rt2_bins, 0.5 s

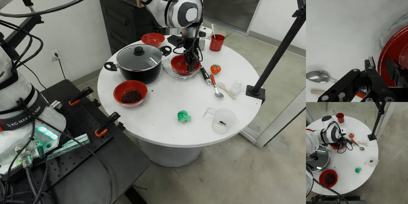R 667 -130 71, -14 -22 -97, 49 83 -26, 25. Camera 61 -467 594, 45 47 -75, 69 -72 -4

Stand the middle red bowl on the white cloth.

0 128 128 128 128 128 128 181
